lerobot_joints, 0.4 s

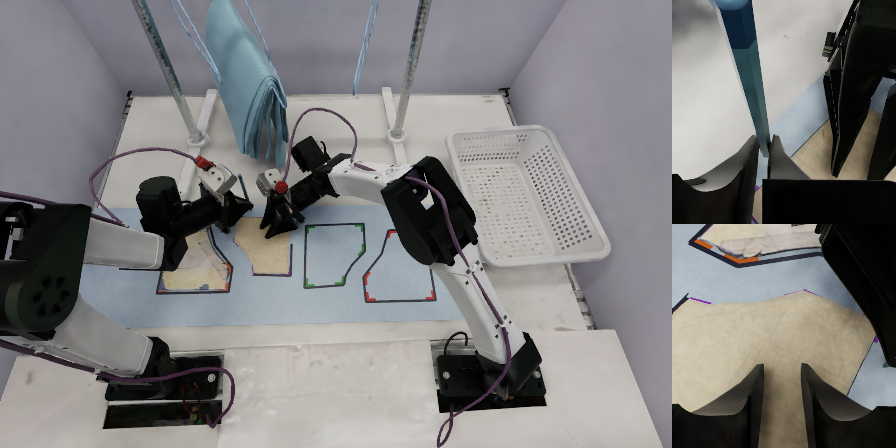R joints 39 146 107 -22 -73 -60, 308 147 22, -50 83 -26, 86 51 0, 24. L joints -2 99 25 48 41 16, 358 190 51, 66 -67 -33, -71 -70 2, 7. Camera -10 7 692, 44 -3 -90, -1 -100 3
{"right_j1.pos": 39.4, "right_j2.pos": 146.4, "right_j3.pos": 106.5, "right_j4.pos": -21.7, "right_j5.pos": -72.7, "right_j6.pos": -60.4, "right_grip.pos": 26, "left_j1.pos": -1.9, "left_j2.pos": 99.3, "left_j3.pos": 25.2, "left_j4.pos": 48.4, "left_j5.pos": 40.7, "left_j6.pos": 16.5, "left_grip.pos": 7}

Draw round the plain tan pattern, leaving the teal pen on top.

{"right_j1.pos": 39.4, "right_j2.pos": 146.4, "right_j3.pos": 106.5, "right_j4.pos": -21.7, "right_j5.pos": -72.7, "right_j6.pos": -60.4, "right_grip.pos": 26, "left_j1.pos": -1.3, "left_j2.pos": 99.6, "left_j3.pos": 25.2, "left_j4.pos": 49.3, "left_j5.pos": 43.4, "left_j6.pos": 17.7, "left_grip.pos": 0}
